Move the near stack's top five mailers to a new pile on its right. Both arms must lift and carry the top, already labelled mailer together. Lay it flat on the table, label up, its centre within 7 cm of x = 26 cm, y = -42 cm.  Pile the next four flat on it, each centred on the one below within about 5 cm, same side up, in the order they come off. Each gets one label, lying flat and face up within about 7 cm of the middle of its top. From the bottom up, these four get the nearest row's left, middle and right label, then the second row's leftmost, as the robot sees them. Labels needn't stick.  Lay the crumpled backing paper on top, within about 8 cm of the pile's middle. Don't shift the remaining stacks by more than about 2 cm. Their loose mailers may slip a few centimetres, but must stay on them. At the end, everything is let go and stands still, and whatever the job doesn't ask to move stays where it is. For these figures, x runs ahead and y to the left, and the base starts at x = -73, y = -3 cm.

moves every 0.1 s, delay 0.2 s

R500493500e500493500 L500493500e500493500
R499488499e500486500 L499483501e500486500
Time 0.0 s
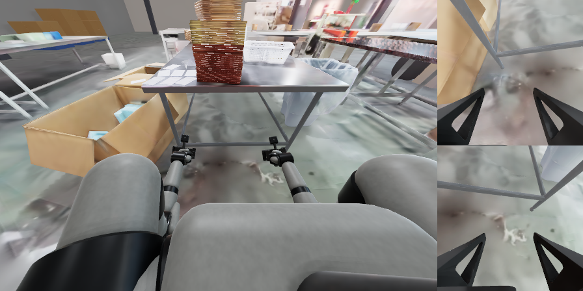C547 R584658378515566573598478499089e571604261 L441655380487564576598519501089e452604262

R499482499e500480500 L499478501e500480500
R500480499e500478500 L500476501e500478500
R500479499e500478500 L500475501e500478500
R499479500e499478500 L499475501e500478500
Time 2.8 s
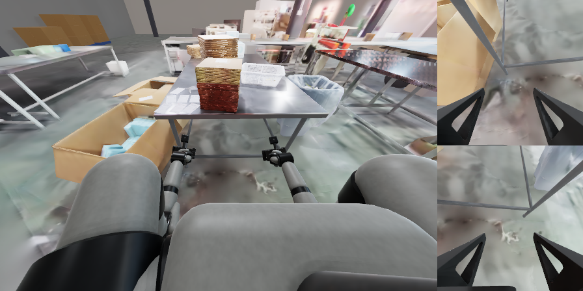C547 R592656380516566573598478499089e578603264 L448654383488564576598519500089e459602265

R499478500e500478500 L500476501e500478500
R499479499e500478500 L500476501e500477500
R500479499e500478500 L499475501e500477500
R500479499e500477500 L499475501e500477500
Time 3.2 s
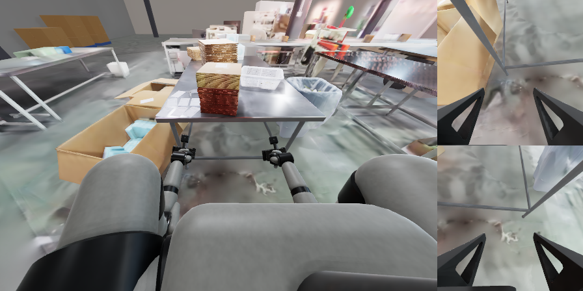C546 R589658384515566573598478499089e576605268 L446656387487564576598519500089e457604268

R499486499e499485500 L499482501e500485500
R499493499e499492500 L499489501e500492500
Re500497500 L500494501e500497500
Re500499500 L500496501e500499500
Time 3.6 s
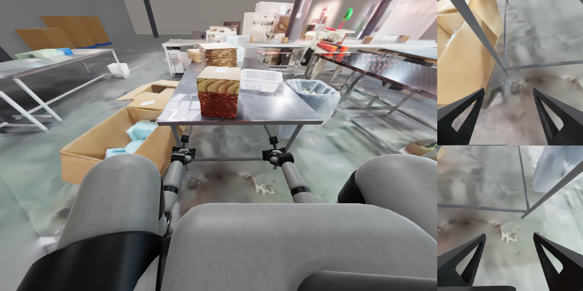C546 R590658383516566573598478499089e576605266 L446656385487564576598519500089e457605267

Re500499500 L499496502e500499500
L500497501
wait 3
R495489501499497499460 L499488499498507502460
R491479501499494498460 L498477498495514504460
R483462501498490496460 L495467496493521507460
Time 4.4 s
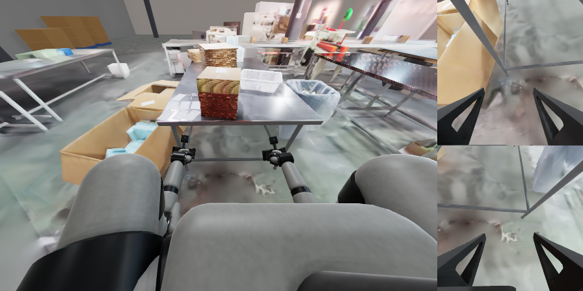C546 R590658383516567573598478500082e577605266 L446656385488565575598519499083e456604267

R479453501497487495460 L495461497493524508460
R474443503497484494461 L494459496492525509461
R475438503496484493475 L493461495492524509476
R474436503496483493500 L493460495492524508500
